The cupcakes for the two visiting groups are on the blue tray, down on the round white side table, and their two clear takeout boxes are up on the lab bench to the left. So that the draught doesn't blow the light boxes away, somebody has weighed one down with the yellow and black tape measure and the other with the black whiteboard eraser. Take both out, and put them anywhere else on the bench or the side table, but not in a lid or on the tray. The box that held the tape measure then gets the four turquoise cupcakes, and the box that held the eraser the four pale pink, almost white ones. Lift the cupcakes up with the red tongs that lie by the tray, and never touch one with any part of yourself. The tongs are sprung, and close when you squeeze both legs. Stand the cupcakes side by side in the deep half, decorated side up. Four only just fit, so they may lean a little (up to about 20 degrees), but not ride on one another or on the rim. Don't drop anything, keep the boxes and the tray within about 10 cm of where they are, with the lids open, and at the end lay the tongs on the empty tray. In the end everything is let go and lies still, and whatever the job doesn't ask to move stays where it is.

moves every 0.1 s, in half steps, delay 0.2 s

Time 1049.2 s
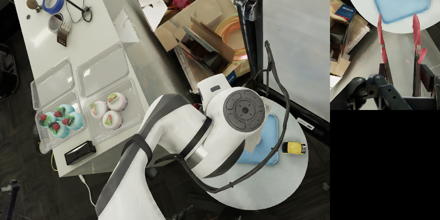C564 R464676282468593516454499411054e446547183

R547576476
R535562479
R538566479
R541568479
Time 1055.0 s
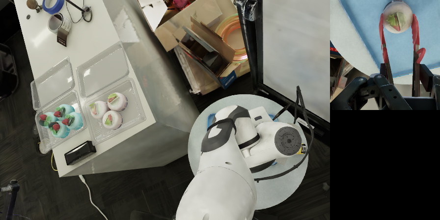C564 R483734274468593517454500411049e466579207

R499500499499500501486
R499500499499500501486
hold
hold
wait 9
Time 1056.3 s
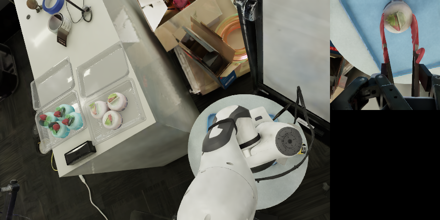C564 R483734274468593517454500411049e466579207

hold
hold
R501456499
R501412499
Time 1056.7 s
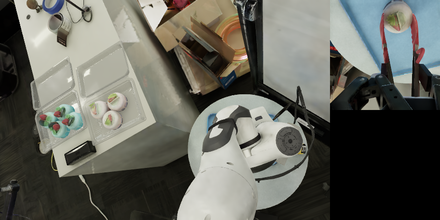C564 R483734274467593517454500411049e466579207

R496370501
R487338501
R463330503
R443334503
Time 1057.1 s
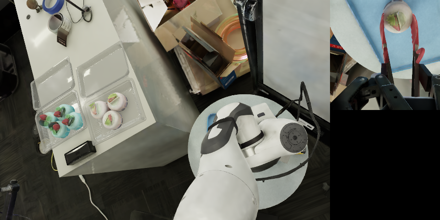C564 R485723277467593517454499411049e463573204

R425348507
R415358511
R412366514
R415368517
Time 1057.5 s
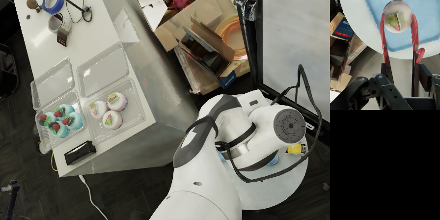C564 R477701282467593517454499411049e456561196

R418370517
R421370517
R422370518
R424370520
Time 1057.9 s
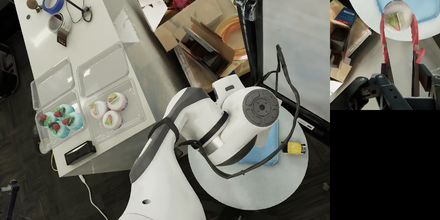C564 R465683288467593516454499411049e449553190

R424370525
R425370530
R424370534
R424372537
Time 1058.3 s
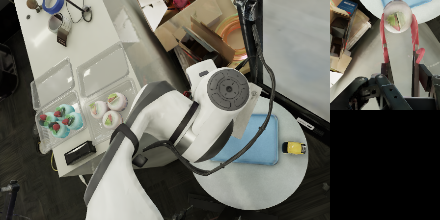C564 R454665292467593516454499411049e444547183

R422372538
R422372541
R419374541
R417374541
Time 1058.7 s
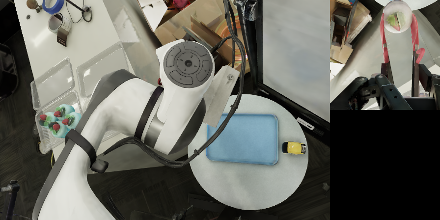C564 R444647298468593516454499411049e440545179

R409378537
R402382533
R388392521
R380402513
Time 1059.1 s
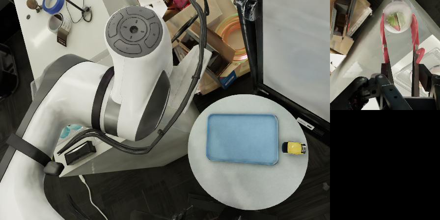C564 R432630304468593516453499412049e437543177

R381422500
R388438490
R398452483
R404464475
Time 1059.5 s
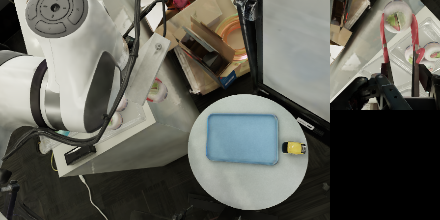C564 R415618305468593516453499412049e434543175

R404470469
R408476465
R431484467
R441490466
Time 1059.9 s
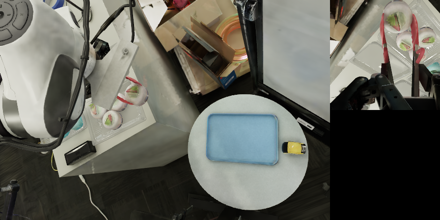C564 R402614303468593515454498411049e432542173

R449494469506498497490
R453496470507500499490
R455496475507500499490
R459496479508500500490
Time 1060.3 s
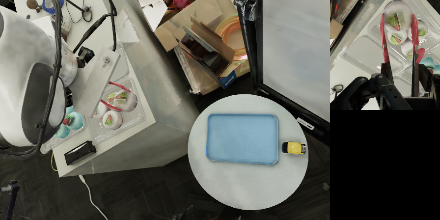C564 R395613299468594513454497411049e431541171

R466496483508500500490
R469496486508500500490
R469496486508500500490
R469496486508500500490
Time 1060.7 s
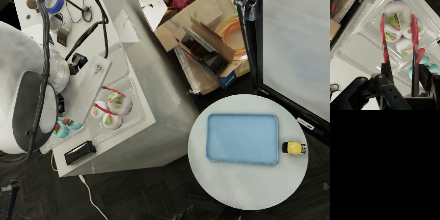C564 R391614297468594513455497411049e430540169

R469494486508500500490
R475494489508500500490
R480494492508502500490
R486494494508502500490
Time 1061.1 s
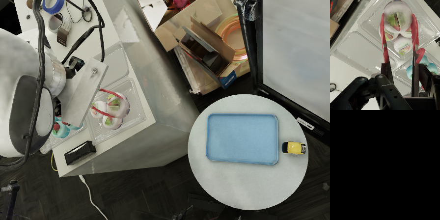C564 R389614295468594513455496411049e430540169

R486494494510500499490
R486492494510500499490
R484492496508500500490
R487494493507500499490
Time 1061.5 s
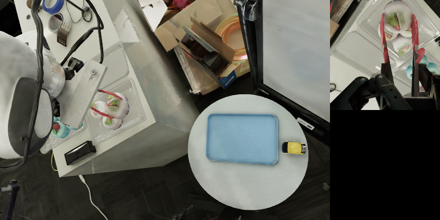C564 R389614295468594514454497411049e430540168

R492496494
R497498497
hold
R503502503
